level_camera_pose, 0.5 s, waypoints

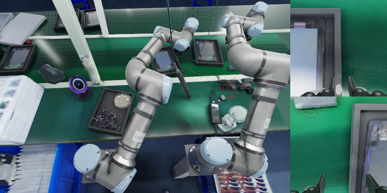R 652 806 966, -4 98 19, -100 -5 7, 67. L 259 856 910, -5 97 24, 98 0 20, 25. Camera 936, 0 85 52, 100 0 0
R663702491496598519400495507067 L565714478495597524598500520025

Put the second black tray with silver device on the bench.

R663702491496598519400495507066 L563728482495597524598500520024
